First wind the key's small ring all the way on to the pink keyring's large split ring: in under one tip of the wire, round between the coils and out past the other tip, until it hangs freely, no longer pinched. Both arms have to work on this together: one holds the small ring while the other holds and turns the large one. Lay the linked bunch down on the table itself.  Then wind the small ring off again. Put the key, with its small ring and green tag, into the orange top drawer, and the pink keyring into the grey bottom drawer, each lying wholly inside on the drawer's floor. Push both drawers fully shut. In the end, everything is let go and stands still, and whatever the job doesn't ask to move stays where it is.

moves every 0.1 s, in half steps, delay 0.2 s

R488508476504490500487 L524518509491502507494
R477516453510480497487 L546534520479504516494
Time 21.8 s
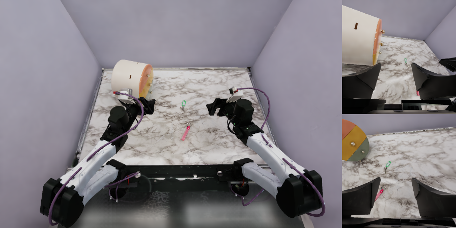C561 R560669361470530591594524524089 L470654357534504594588464470089

R474518445512476496490 L555538523477504517495
R464504442520470497487 L560526529475502520492
R460496442525466497487 L557514530480500520493
R462496449522468498491 L551508530482498519495
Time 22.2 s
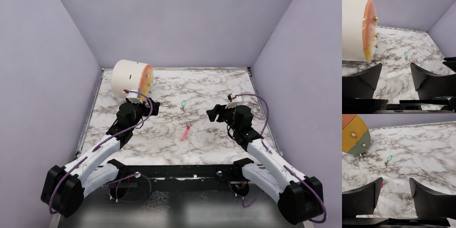C561 R559675355465531588593523529075 L477663359537518591590466471082

R461498445523468496486 L553522531480500520493
R459496444525466497487 L553530531476500523493
R462500447523470496490 L549522529480500520495
R464502443523468496486 L555526529478500519493
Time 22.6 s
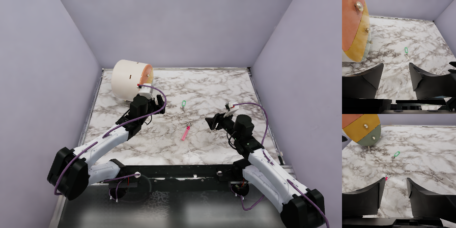C561 R554677345452525584588519544056 L486668363536533587592472473072

R464502443523468496487 L555530529477500521493
R467506445520470497491 L554526531478500519495
R467512440519470496487 L556534534476500519493
R468518439515470493487 L554538533476500519494
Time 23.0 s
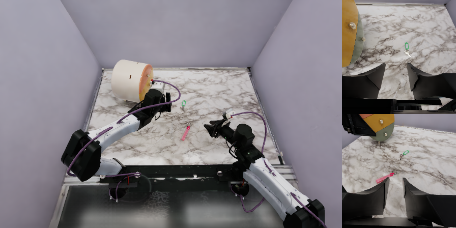C561 R549679336440518578580514558038 L495675367533548581594479474064

R468524439514470492490 L553536535477498517500
R470528439512470492486 L555540536476500519494
R471532440510472491487 L554544533474500518494
R471536440511474489490 L554544538474500518495
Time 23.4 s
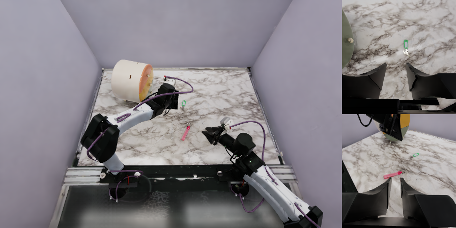C561 R544679327429510570570507571024 L503683373529561574596486474057

R482530457506482489500 L555548536474500518494
R494524481504492491500 L554552533473500520494
R507520503498504493500 L551550528474500518500
R509516510500506494500 L537536516478500513500
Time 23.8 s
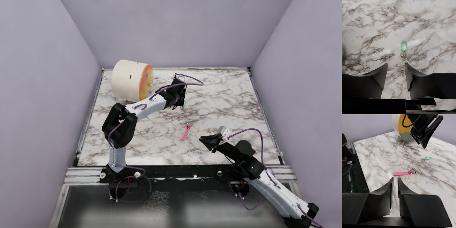C561 R538681317418507557557502582013 L512691380523572565596492474048

R507512509500506496500 L527530508481500512494
R505508508 L522522504481500510494
R504508506 L528516511485500507500
R503504503 L527516508486502508500
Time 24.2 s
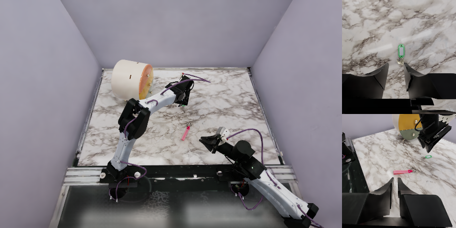C561 R539683317419509558558501582013 L518698385518580557597497474043

L520518499486500508500
L517514496487500506500
L517508496490500505500
L518506498490500503500
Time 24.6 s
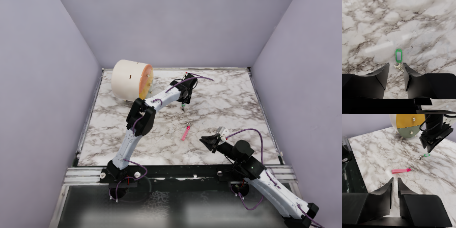C561 R540684318420511560560500580013 L521702388515584553597500474040

L518506498492500503500
L518508498490500503500
L513506494492500503500
L507502492493500502500
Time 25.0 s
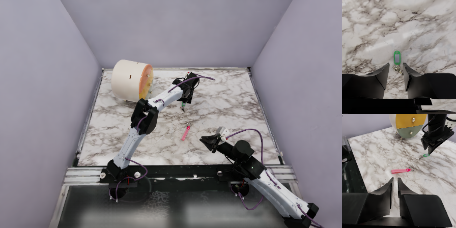C561 R540684318421510560560500580013 L523703389513585550596501474040

L504498489
L506494489
L508492495
L510492495
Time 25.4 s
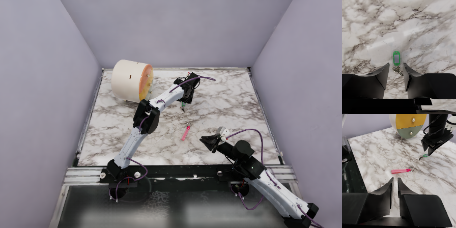C561 R540684318421510560560500580013 L523705389512587548596502473040

L510492497
L506498496
L501502496
L499504497
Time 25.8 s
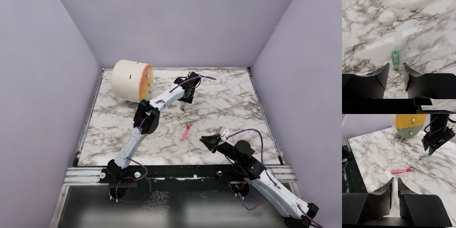C561 R540684318421510560560500580013 L525703389512587548596501473040

L498504499
hold
hold
hold
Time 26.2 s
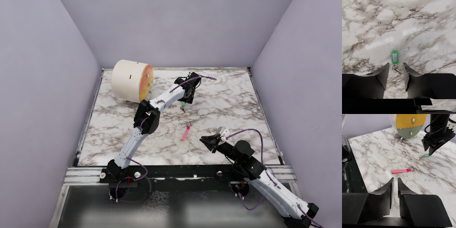C561 R540684318420510560560500580013 L525704388512587547596501474040

hold
L497512507502498501494
L496522511502496501494
L494528515
L494530517
L494530515
L495526513
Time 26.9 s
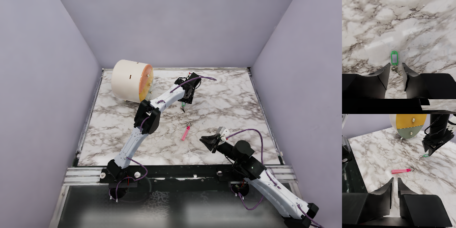C561 R540684318420510560560500580013 L525705389512587547597501474035

L496522511
L494524511
L494528511
L492526510
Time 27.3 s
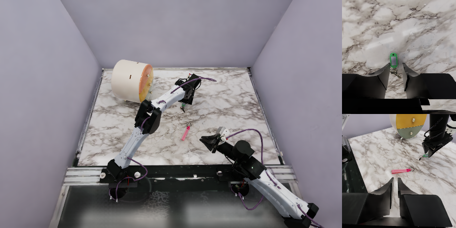C561 R540684318420510560560500580013 L526708389512587547597500474035

L492522510
L490516509
L490512509
L491510507
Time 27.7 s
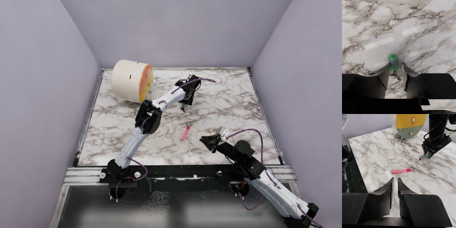C561 R540684318420510560560500580013 L526710389512587547596500474035

L491510507
L491508507
L490508505
L490508505
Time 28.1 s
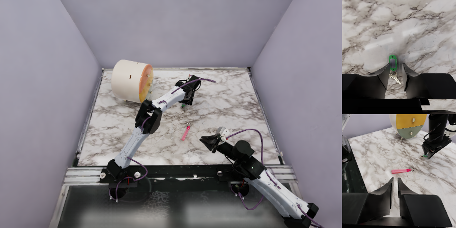C561 R540684318420510560560500580013 L526710390513587548597500474035

L491506501
L490506498
L490506498
L491506496
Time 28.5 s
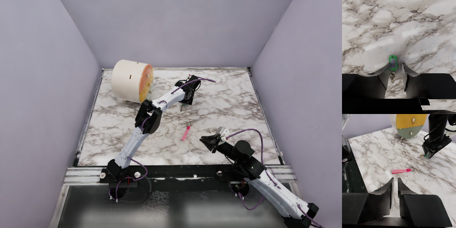C561 R540684318420510560560500580013 L526710391513586549597500474035

L491506496
L491506496
L491506496
L491506496
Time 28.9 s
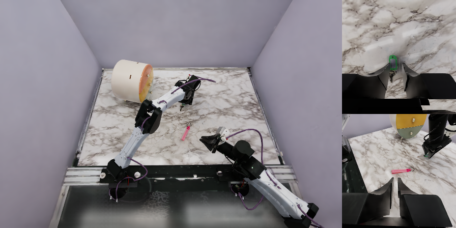C561 R540684318420510560560500580013 L526710391513586549597500474035

L491506496
L491506496497498503476
L491506496497498503476
L496506494496500500483
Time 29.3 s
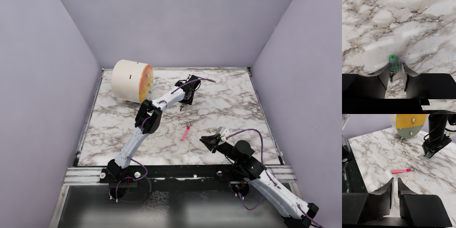C561 R540684318420510560560500580013 L526710391513586549597500475031

L501508487
L502506488
L502506488
L502506488
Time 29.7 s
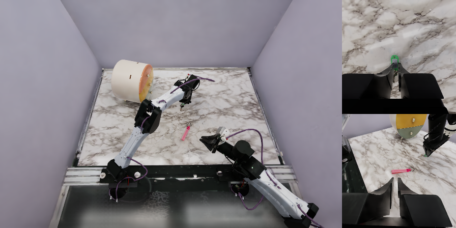C561 R540684318420510560560500580013 L525710392512586550597501476012

L500506489
L500506489
L500506489
L500506489
L502504490
L501504492
L501504492
L503504493
L503504493
L503504493
L503504493
L503504493
L500504494
L500504494
L500504496
L500504494
L500504496
L500504496
L500504496
L500504496
L500504496
L500494496
L500484496
L497480497497498501519
L494478498498498499519
L496478505503496499528
L499478513507496498515
L501478515509496499510
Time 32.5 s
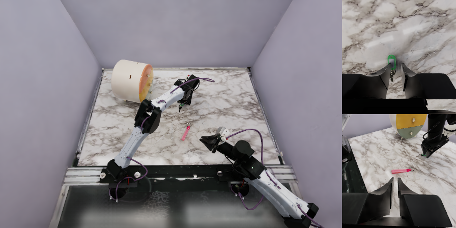C561 R540684318420510560560500580013 L524711389512588545597500475032

L497478518509496499500
L499478519511496500500
L499478519511496500500
L497482518509496499500
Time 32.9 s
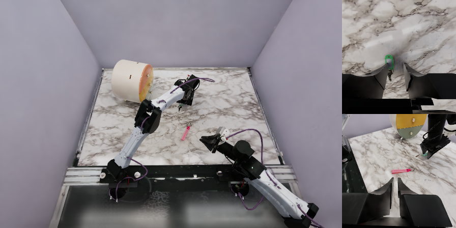C561 R540684318420510560560500580013 L524711389512589545597499475044

L498486516508496501500
L498494516508496501500
L498500516508498501500
L501504515509498499500
L501508515509498499500
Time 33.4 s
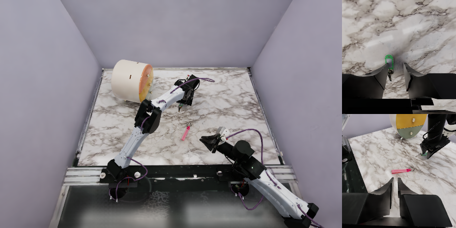C561 R540684318420510560560500580013 L524711389511589545597500475044

L501508515509498499500
L501508515506498500500
L501508515506498500500
L501508515506498500500
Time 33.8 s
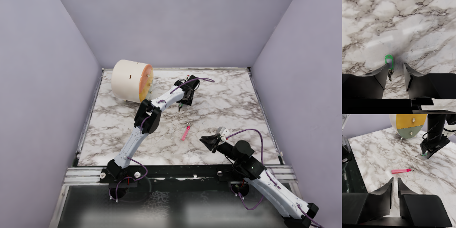C561 R540684318420510560560500580013 L524711389511588546597500475044

L501508515506498500500
L501508515506498500500
L501508515506498500500
L501508515506498500500
L501508515506498500500
L501508515506498500500
L501508515506498500500
L501508515506498500500
L501508515506498500500
L494510493500498496500
L487512472493498491500
L478512447479500488500
L471512429469500486500
L471512418460502487500
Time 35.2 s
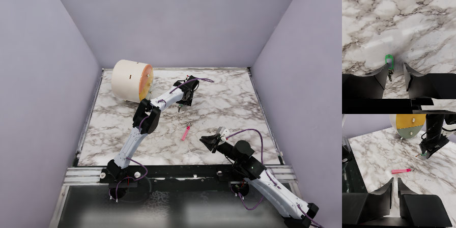C561 R540684318420510560560500580013 L523710387512588546597499476044

L468514404455504489500
L477514414460504491500
L474516405459506495500
L473516398458506497500
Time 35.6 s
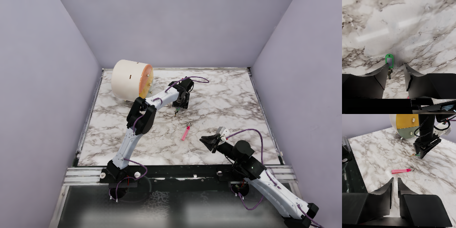C561 R540684318420510560560500580013 L517710379516593534597491477044

L471516401460506500500
L467518395459506501500
L465518395460506504500
L466516404464504505500
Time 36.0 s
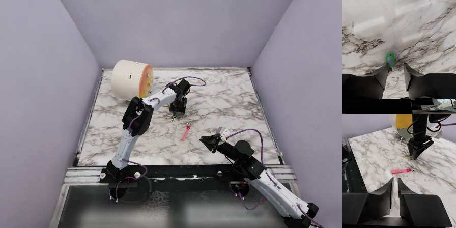C561 R540684318420510560560500580013 L514710368518596520596487477044

L464516414466504506500
L461516428470504506500
L452514441475504503500
L441514452480504503500
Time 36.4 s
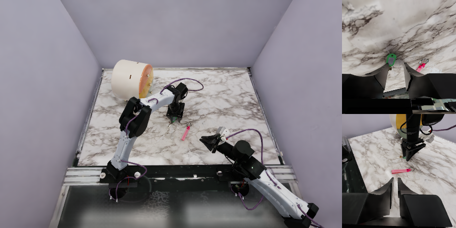C561 R540684318420510560560500580013 L509711357516598506596485477044

L435512480486504503500
L434512500492506503500
L445510526499508502500
L500500500500500500500
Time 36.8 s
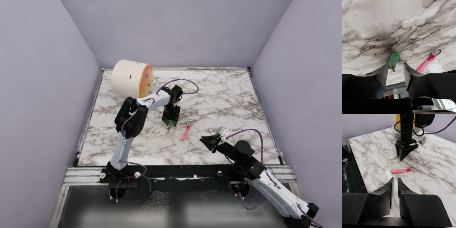C561 R540684318420510560560500580013 L502711350516599495597484481044

L500500500500500500500
L510500495
L510500502
L512500507
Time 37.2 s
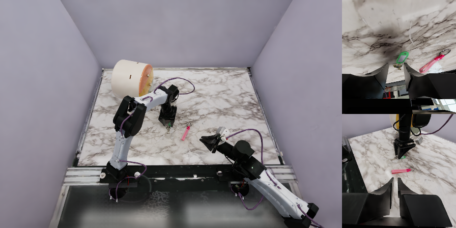C561 R540684318420510560560500580013 L498712350513599492597485483044

L515500510506502496500
L515500510506502496500
L515500510506502496500
L515500510506502496500
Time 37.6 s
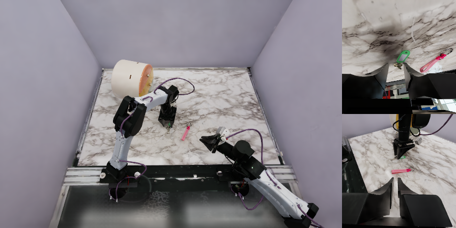C561 R540684318420510560560500580013 L497712349512599490598486484044

L513500511506502496500
L508498512506500496500
L508498512506500496500
L508498512506500496500
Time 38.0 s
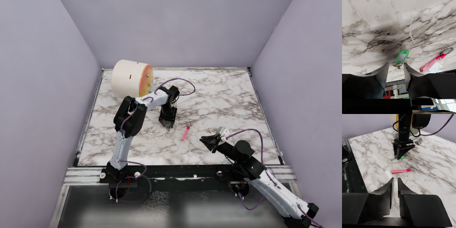C561 R540684318420510560560500580013 L498712348512599490598486483044

L510482512506502496500
L510466512505502498500
L517462522508514501500
L520460525511524506500
L516474521510532512500
L505488510506536517500
L493496506501534520500
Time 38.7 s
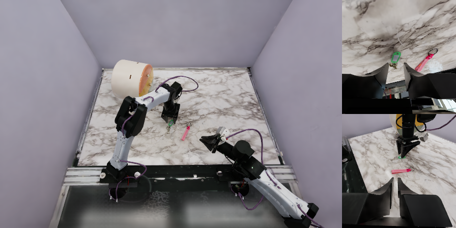C561 R540684318420510560560500580013 L503707354515599497596485477044

L486494503500526517500
L484490503501522515500
L487488501501522515500
L492488505503524514500
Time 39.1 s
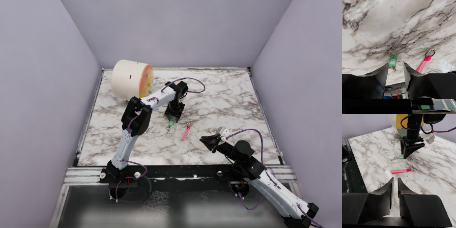C561 R540684318420510560560500580013 L506708356510599499593490464044

L495490507503526514500
L492492503501524513500
L489490502499518513500
L484490498498512510500
